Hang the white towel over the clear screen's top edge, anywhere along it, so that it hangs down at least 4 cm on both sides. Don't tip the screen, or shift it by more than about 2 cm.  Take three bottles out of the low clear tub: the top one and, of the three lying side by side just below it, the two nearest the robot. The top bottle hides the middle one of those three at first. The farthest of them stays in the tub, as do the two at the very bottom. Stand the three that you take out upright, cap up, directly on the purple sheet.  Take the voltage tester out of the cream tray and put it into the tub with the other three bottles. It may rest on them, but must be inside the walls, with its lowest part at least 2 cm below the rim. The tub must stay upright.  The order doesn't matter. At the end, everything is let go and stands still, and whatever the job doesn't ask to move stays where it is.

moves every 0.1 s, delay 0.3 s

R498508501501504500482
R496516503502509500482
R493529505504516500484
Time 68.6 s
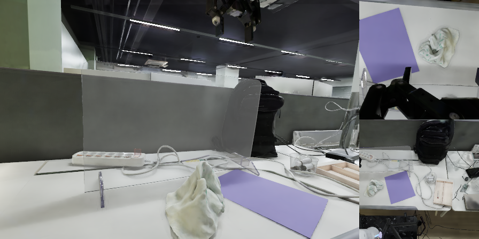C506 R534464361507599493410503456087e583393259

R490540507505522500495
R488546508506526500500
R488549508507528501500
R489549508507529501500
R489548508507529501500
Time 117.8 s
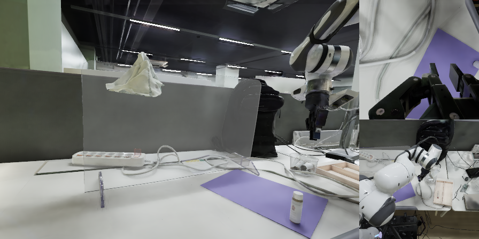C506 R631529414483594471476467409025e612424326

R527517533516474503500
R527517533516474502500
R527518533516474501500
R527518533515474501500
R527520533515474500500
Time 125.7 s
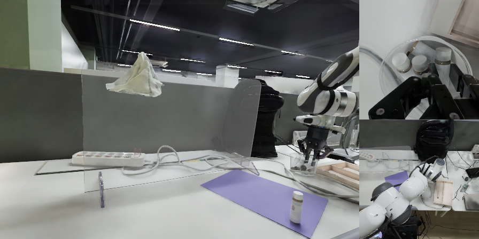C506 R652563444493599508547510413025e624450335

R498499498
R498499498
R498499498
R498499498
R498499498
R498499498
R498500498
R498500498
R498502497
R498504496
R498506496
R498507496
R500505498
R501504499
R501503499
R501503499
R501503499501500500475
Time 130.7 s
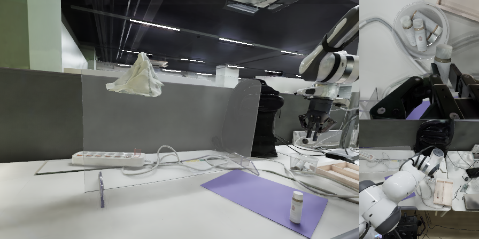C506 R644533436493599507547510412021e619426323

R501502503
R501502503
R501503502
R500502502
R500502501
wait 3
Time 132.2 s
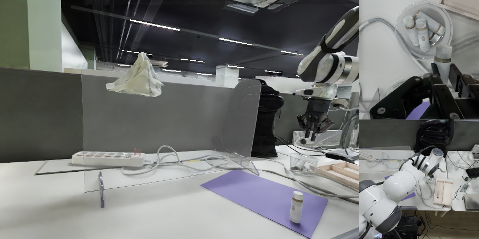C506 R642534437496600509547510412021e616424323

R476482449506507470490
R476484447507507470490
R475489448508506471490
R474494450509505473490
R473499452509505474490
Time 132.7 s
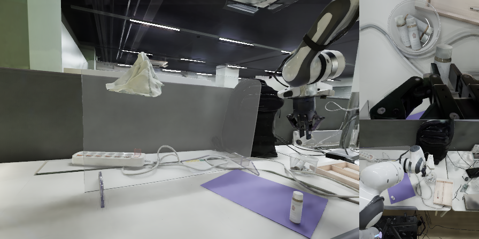C506 R632530427535593510539495408021e600412319

R474503453509505474490
R477506454509505474490
R478509457509504473490
R479512460509504473490
R481515463510503473490
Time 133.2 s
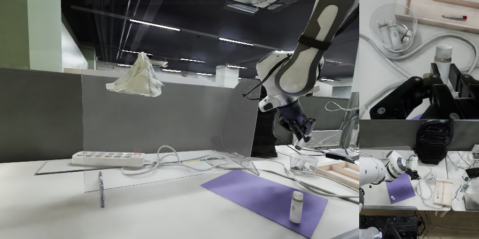C506 R621533414565574514530491405021e587407316

R482521468510503474490
R483526471510502474490
R484531474510501474490
R485534477510501474490
R489538485508500479490
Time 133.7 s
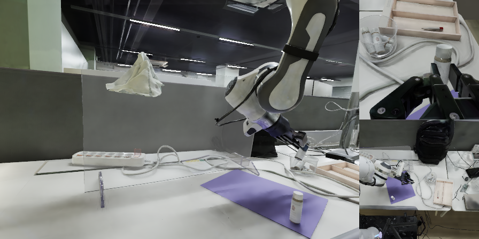C506 R612538401587547515521492403021e576412323

R494539494506499484490
R500535500505499489490
R505529504504499494490
R506524506503499496490
R506518506502498498490
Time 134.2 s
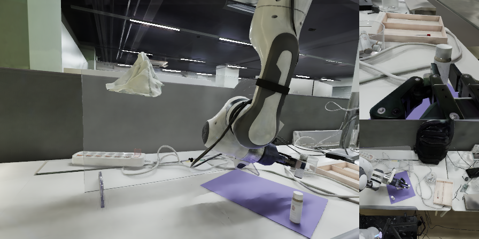C506 R606550394595526516518494402021e567424334

R505514505502498498490
R504509504502497498490
R503508503502497498490
R502508503502497498490
R502507502502497499490
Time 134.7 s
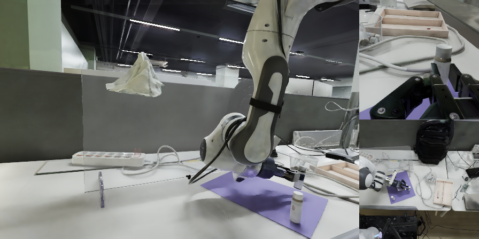C506 R607558394596524515517495402021e565433339

R503507502502497499490
R504508502501497499490
R504507502501497499490
R504505502501497499490
R503503502501497499490
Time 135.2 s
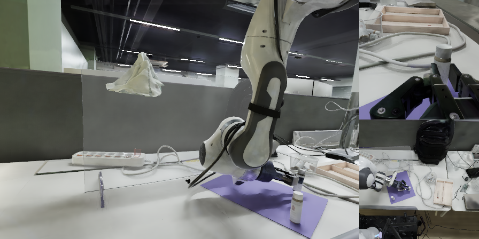C506 R607561395596524515517495402021e565435340

R503502502502497499490
R503501502502497499490
R503501501
R502501499
R501501498
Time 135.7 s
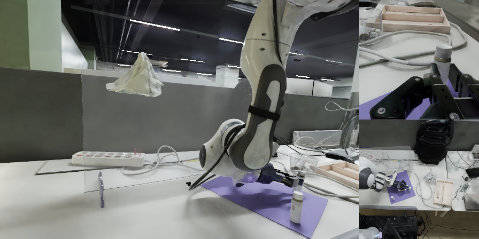C506 R607562395596523516518496402021e565436341

R500500498
R500500498
R500500498
R500500498
R500499498
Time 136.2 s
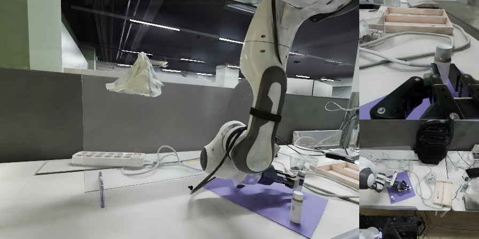C506 R608562396596522518519497402021e564437341

R500499498
hold
hold
hold
hold
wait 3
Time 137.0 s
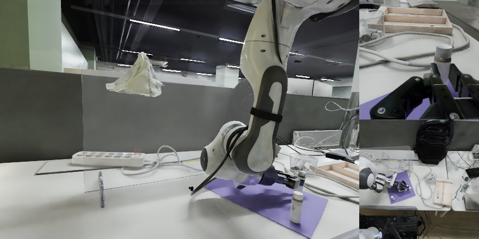C506 R608562395596522518520496402021e564436341

hold
hold
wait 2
R501501499499501500525
R501501499499501500525
R500501499499500500525
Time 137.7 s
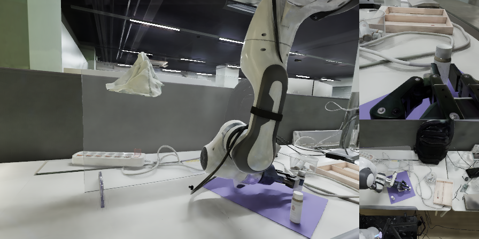C506 R607562395596523518520497402021e564436341

R500501499499500500516
R500501500499500500507
hold
hold
hold
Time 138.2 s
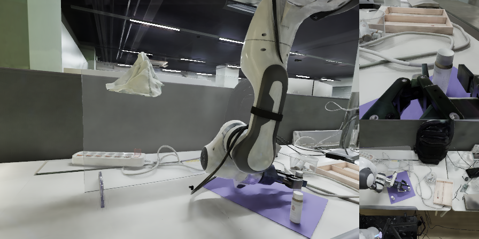C506 R608562395596523518520497402046e564436341

hold
hold
hold
hold
R497489499
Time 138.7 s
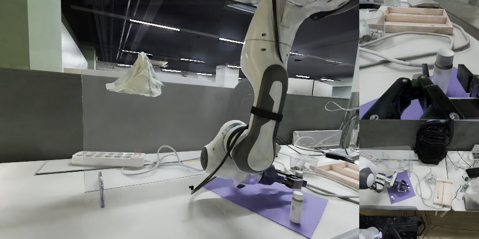C506 R608562395596523518520496402046e564435340

R495477499
R492455499500500501480
R489436499499500502480
R496432505497498509483
R504435510494496516493
R516446515492495522500
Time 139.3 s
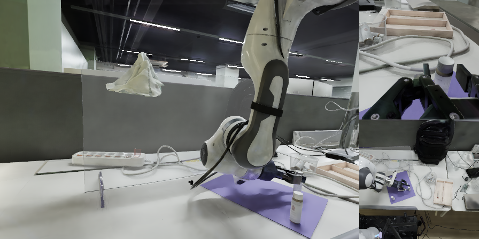C506 R607555396596523518520495402032e566429336

R525454516491494524500
R529463518491493525500
R528470519491492525500
R527477522491491524500
R527482525491491524500
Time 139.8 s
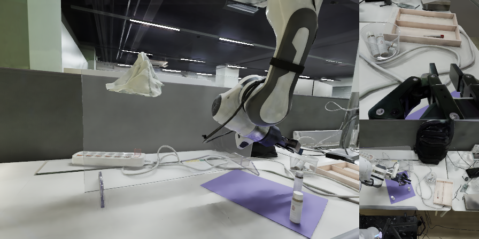C506 R612535406583551521529493405025e576410320

R527489528492490523500
R528494533492490523500
R529500537493489523500
R530505540494489523500
R531512542495488523500
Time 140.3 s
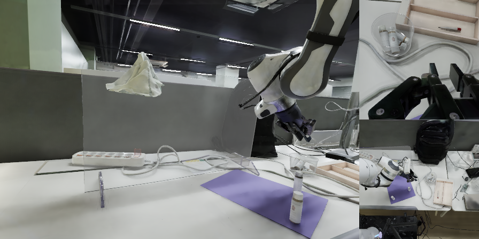C506 R624528415560576523542494409025e587404311

R530520543495487524500
R519521534496490517500
R517525536497490518500
R515528537497489520500
R509524532498491516500
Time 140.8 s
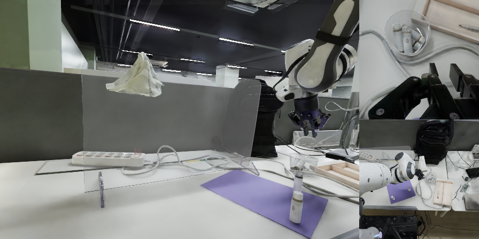C506 R636527425536590525553502415025e597406313

R515527534499491517500
R517531535498490519500
R510528530498492517500
R508533528498493515500
R502537525498495512500
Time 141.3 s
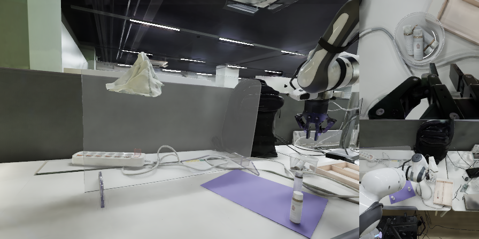C506 R644534434514595527562513423025e610415318

R496538523497495511500
R494536521497496510500
R495531519497497509500
R495527515497498508500
R494523511497498507500
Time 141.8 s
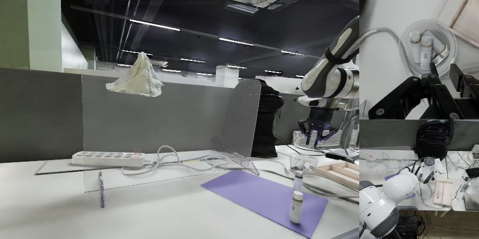C506 R647542440503596527565519426025e619424322

R493521509498499506500
R492519507498499505500
R491519506497499504500
R491519506498499504500
R491517506498499504500
